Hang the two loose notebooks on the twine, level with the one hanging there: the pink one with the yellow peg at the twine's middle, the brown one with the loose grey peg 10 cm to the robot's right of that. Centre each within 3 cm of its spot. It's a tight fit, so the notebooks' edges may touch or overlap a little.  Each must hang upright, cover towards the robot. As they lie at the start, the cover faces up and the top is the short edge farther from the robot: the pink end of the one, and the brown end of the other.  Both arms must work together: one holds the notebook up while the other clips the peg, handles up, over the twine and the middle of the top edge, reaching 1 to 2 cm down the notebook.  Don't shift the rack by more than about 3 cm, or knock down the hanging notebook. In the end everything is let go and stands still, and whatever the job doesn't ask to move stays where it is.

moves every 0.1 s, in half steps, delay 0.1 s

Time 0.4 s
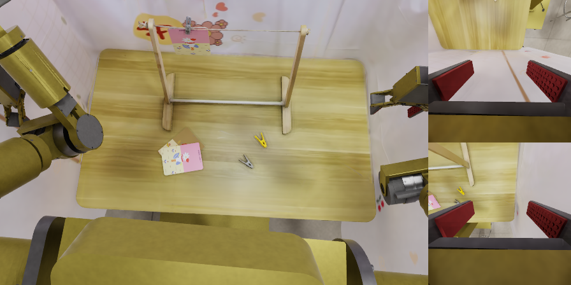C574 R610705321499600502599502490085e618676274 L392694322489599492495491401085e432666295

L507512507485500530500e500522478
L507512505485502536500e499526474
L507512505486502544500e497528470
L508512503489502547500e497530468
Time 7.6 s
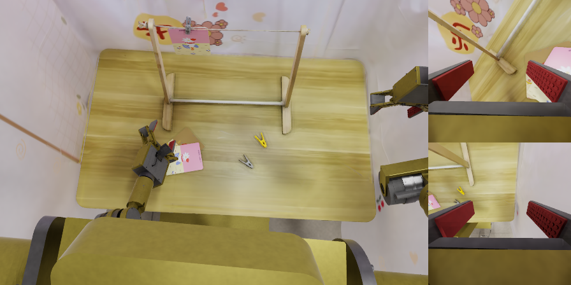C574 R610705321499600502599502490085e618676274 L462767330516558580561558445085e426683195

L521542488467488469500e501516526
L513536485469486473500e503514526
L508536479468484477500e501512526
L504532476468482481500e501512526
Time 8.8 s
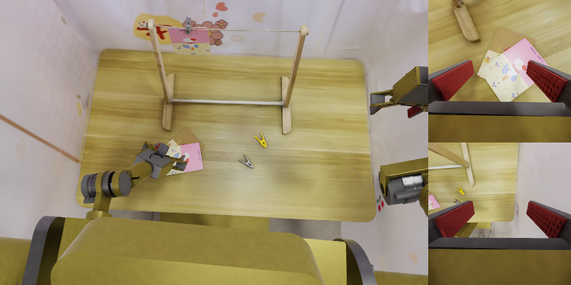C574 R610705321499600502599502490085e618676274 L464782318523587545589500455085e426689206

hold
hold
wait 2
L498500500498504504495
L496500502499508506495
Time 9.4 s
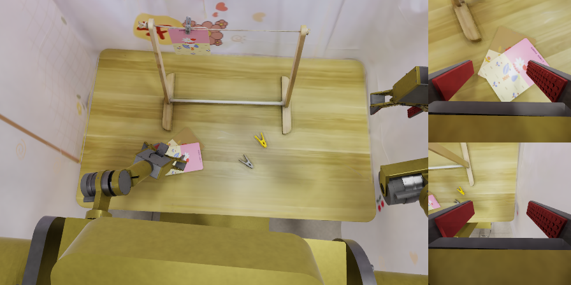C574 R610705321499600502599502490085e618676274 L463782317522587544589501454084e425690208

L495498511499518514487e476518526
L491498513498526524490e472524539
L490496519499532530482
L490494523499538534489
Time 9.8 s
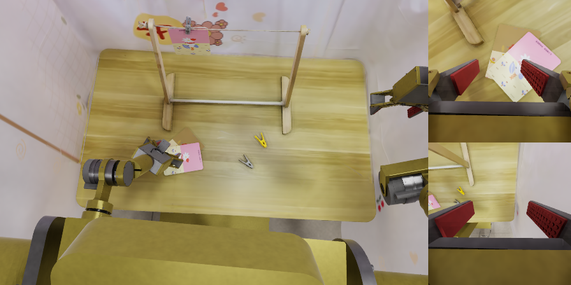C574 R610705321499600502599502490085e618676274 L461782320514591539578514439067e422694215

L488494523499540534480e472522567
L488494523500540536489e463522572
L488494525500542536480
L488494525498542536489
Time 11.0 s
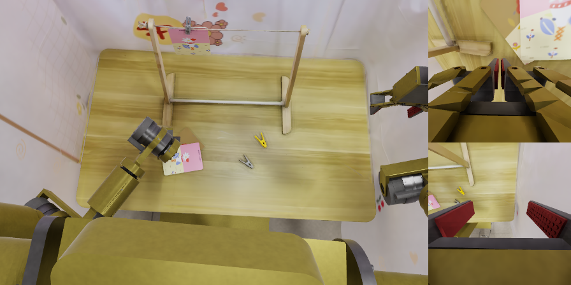C574 R610705321499600502599502490085e618676274 L453781331478590538493538408004e417697246

L500522498e484502520
L500518500
L500512500
hold
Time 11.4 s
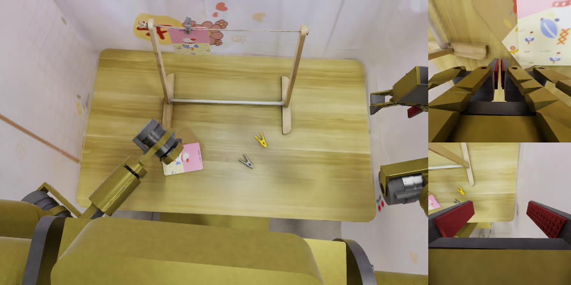C574 R610705321499600502599502490085e618676274 L454785330478590538493538408004e416697248

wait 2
L500500498
L502502498
L502502498
L500502496
L502502496e489500511
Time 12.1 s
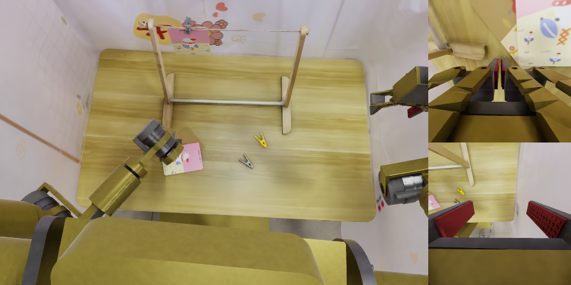C574 R610705321499600502599502490085e618676274 L454785330478590538493538408004e416697249

L502504498e487500513
L502502500
hold
L502502498
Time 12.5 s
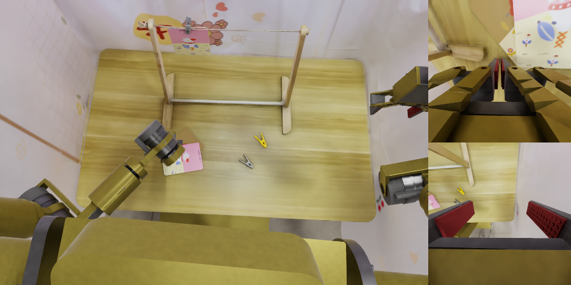C574 R610705321499600502599502490085e618676274 L455786330478590538493538408004e415697250

L502504496
L502504496
L500502498e489500511
L500502496e489500513
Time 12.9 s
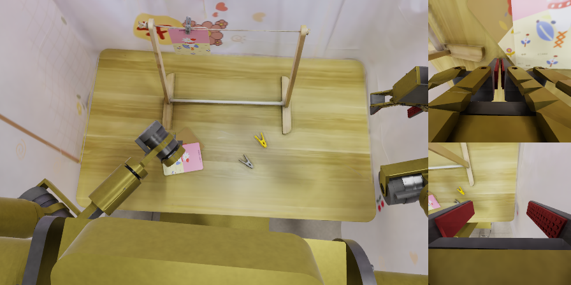C574 R610705321499600502599502490085e618676274 L456787329479590538493538408004e415697250

L502502500
L502502498
L502502496
L502504496
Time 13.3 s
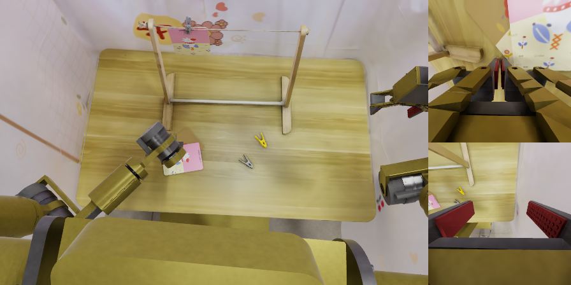C574 R610705321499600502599502490085e618676274 L455787328478590538493538408004e414697251

L502502498
L502502498
L502502496e493500509
L500500500
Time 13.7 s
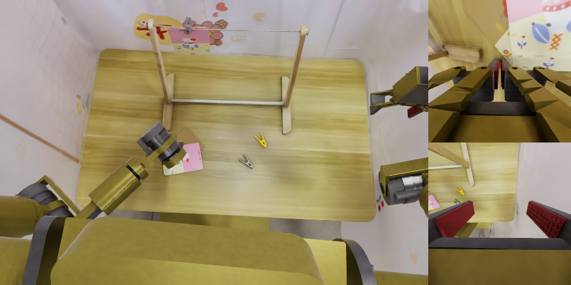C574 R610705321499600502599502490085e618676274 L456788328478590539493538408004e414697252

L500500500
hold
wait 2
L499500490
L498498484
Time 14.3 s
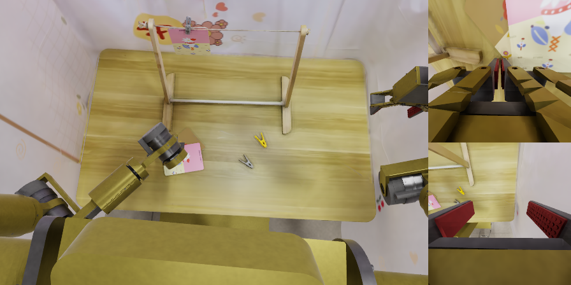C574 R610705321499600502599502490085e618676274 L456788327479590539493538408004e413697252

L498500476
L497500472
L496500464
L498500458
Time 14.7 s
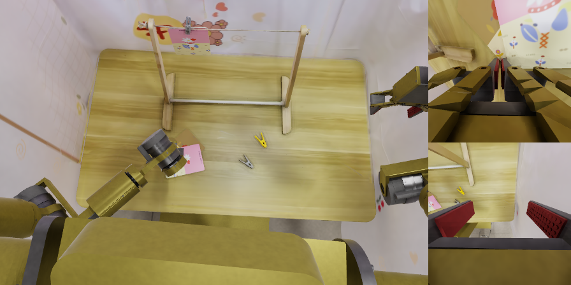C574 R610705321499600502599502490085e618676274 L455787321478590538493538408004e411698248

L501502454
L505502451
L509502453
L512502455e494502482
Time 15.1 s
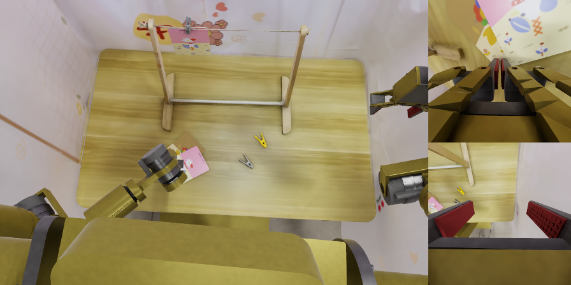C574 R610705321499600502599502490085e618676274 L456787312478589539493538408004e410699242

L516500456e498500482
L518500458
L522500458
L524500459
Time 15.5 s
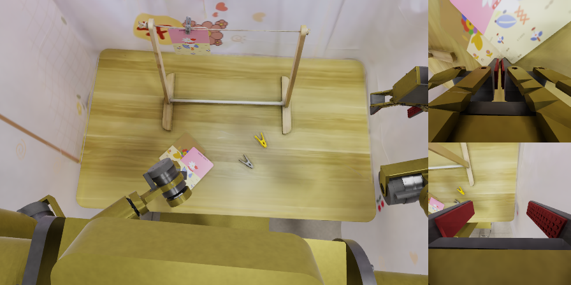C574 R610705321499600502599502490085e618676274 L460787302478590539493538408004e411698238

L528502461
L531502463
L531504467
L533504469
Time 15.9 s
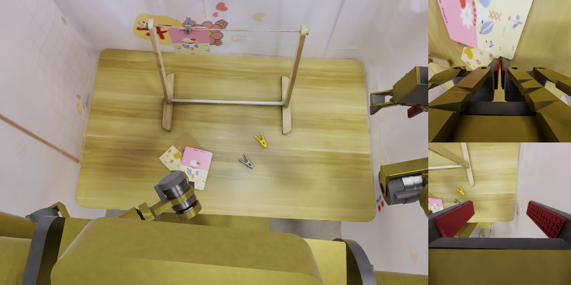C574 R610705321499600502599502490085e618676274 L466788295478590538493538408004e416697234

L537502470e534488475
L539500472e538486474
L528488479
L521478488
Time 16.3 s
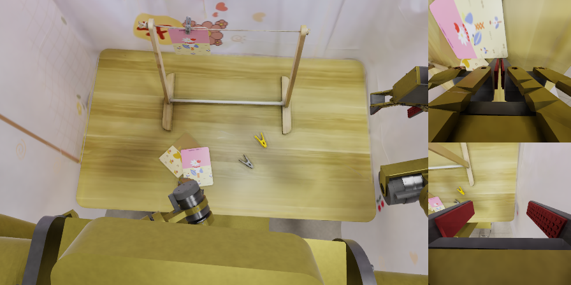C574 R610705321499600502599502490085e618676274 L473788289478590538493538408004e422695230

L514466499500498496517
L510456503499496492517
L518472516498482478523
L529490525496468464513
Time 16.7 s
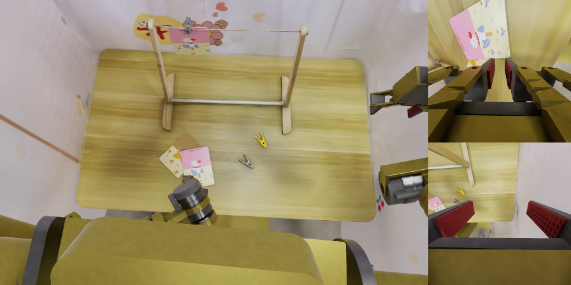C574 R610705321499600502599502490085e618676274 L477780290484592536502537407023e422695228

L529496531498464458519
L531496533498462456514e489500465
L529496531498462458521e500496456
L529498527496462458514
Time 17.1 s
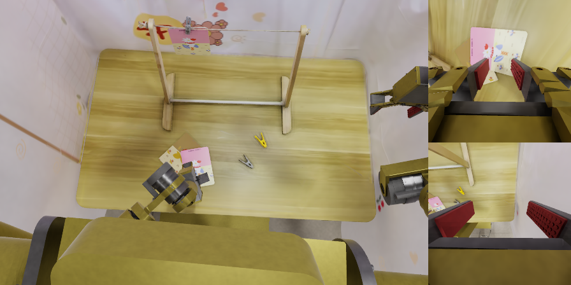C574 R610705321499600502599502490085e618676274 L484779297505594533540529413044e419696223

L529498531496462456520
L529498533496462456514e513488452
L525498528496468464520e529480447
L520500518497470468514
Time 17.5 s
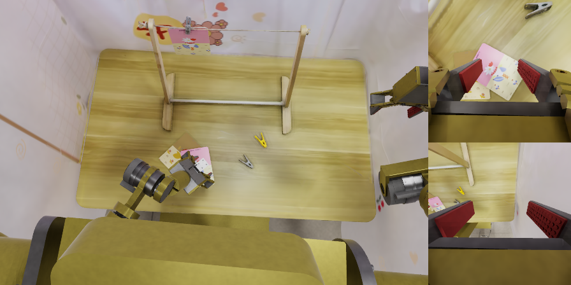C574 R610705321499600502599502490085e618676274 L491778304526590535568509427065e420694216

L517498514498480478509
L509500507499488488500e528484477
L506500503499496494500e528484477
L500502496
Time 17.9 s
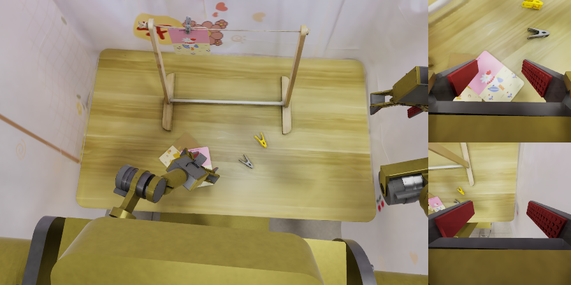C574 R610705321499600502599502490085e618676274 L494778306533587537576500435073e423692212

hold
hold
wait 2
L501504508
L502508516
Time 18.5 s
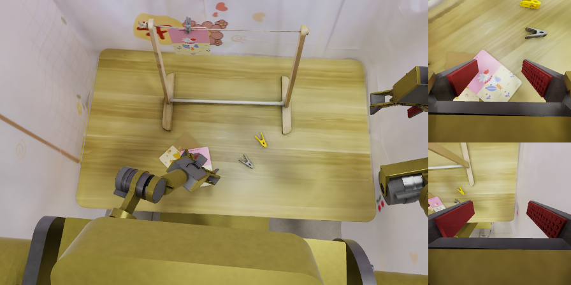C574 R610705321499600502599502490085e618676274 L494778307533587538576500435073e424692213

L503516534500502500500
L505524548e514506543
L502526558502504500500e515508551
L504528558
